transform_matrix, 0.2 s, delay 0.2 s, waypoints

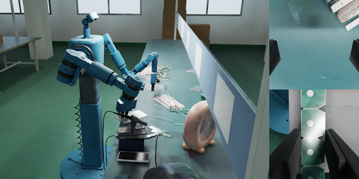R 268 -92 37, -20 25 -95, 76 65 1, 23. L 453 413 78, -4 1 -100, 0 -100 -1, 72. Camera 522 -1774 862, -10 93 -34, 99 11 0
right matrix: -0.619 0.760 -0.200 0.268 0.717 0.650 0.251 -0.092 0.321 0.012 -0.947 0.037; gripper: 0.023
left matrix: 0.999 -0.001 -0.042 0.453 0.000 -1.000 0.008 0.413 -0.042 -0.008 -0.999 0.078; gripper: 0.072

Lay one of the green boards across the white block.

right matrix: -0.619 0.759 -0.201 0.261 0.717 0.651 0.250 -0.098 0.321 0.011 -0.947 0.027; gripper: 0.017
